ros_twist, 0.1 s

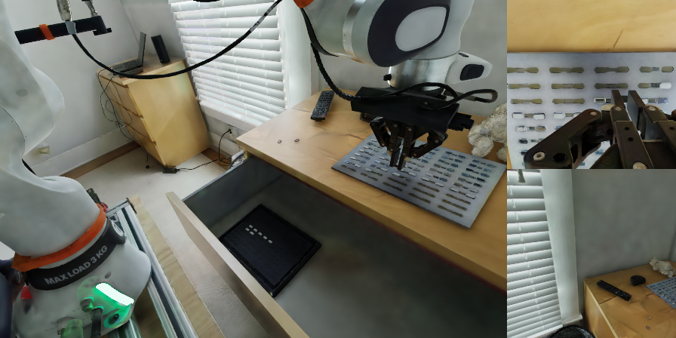R 570 -221 60, 2 0 -100, -6 100 0, 12. Camera 121 -403 407, 40 69 -60, 79 -60 -16

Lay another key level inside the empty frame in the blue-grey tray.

twist: {linear: {x: 0.032, y: -0.024, z: -0.036}, angular: {x: 0.02, y: 0.02, z: -0.01}}
gripper: {position: 0.012}
